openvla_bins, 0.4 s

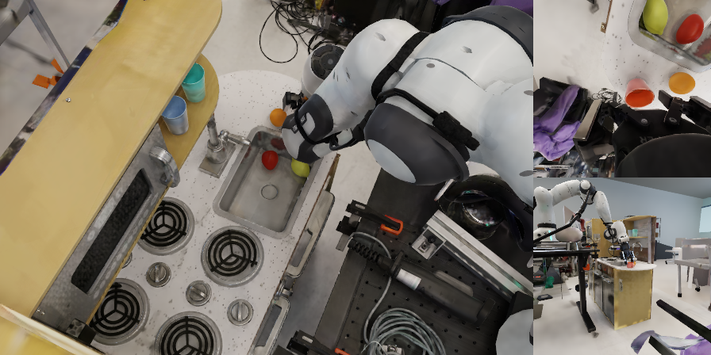R 112 -165 1215, 0 11 99, -100 2 0, 86. Camera 1045, 0 -45 -89

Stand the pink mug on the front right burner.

128 128 128 128 128 128 249
